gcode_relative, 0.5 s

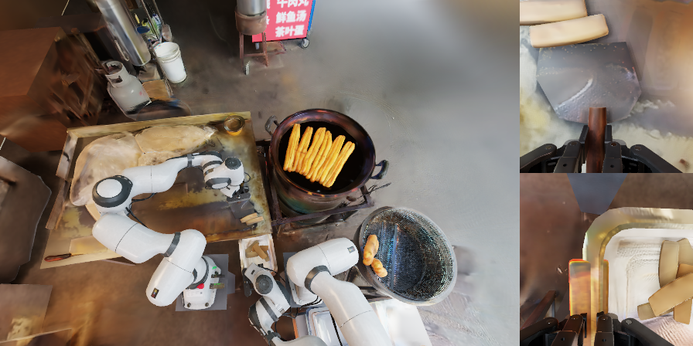R -21 -43 25, 13 2 -99, 98 12 13, 12. L 383 83 155, -6 3 -100, -21 98 4, 20. Camera -80 -31 1335, 46 -1 -89, -3 -100 0

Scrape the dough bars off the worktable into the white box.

T1 G91 G1 X0.0 Y0.0 Z0.0 A0.0 B0.0 C0.0 S0.0
T2 G91 G1 X-47.3 Y-11.8 Z-0.2 A0.1 B0.3 C-1.2 S0.3
